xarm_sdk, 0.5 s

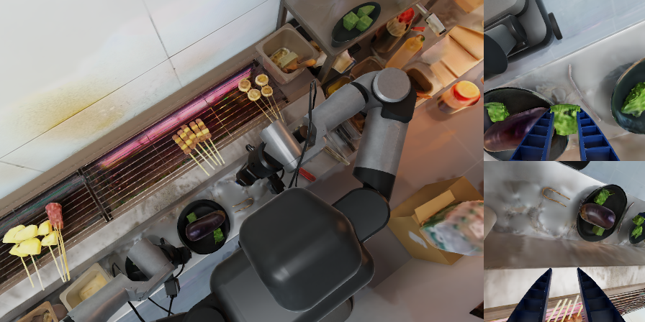R 262 -55 253, 11 35 -93, -31 90 30, 35. L 169 286 89, -7 2 -100, 38 92 -1, 27. Camera 140 24 1123, 18 -13 -98, -57 -82 0
right.set_servo_cartesian([262.1, -55.1, 252.9, 161.9, 11.8, -165.1])
right.set_gripper_position(289)
left.set_servo_cartesian([168.7, 286.2, 88.7, -179.3, -4.2, 157.5])
left.set_gripper_position(225)

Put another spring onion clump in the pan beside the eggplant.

right.set_servo_cartesian([266.2, -191.6, 333.9, 167.7, 14.1, -162.8])
right.set_gripper_position(376)
left.set_servo_cartesian([152.6, 179.7, 86.5, -179.6, -6.8, 168.9])
left.set_gripper_position(100)
